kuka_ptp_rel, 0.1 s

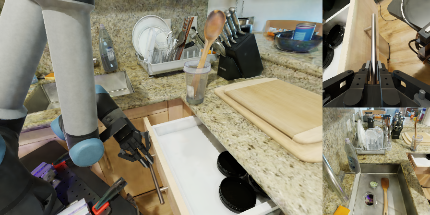R joints -198 -51 153 -209 -136 112, 302 -141 79, -2 -75 -67, -69 50 -53, 12. Camera 64 -405 509, 66 52 -54, 59 -81 -6

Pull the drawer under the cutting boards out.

PTP_REL {A1 0.08, A2 0.01, A3 0.12, A4 -0.02, A5 -0.04, A6 0.13}
GRIP(0.0)
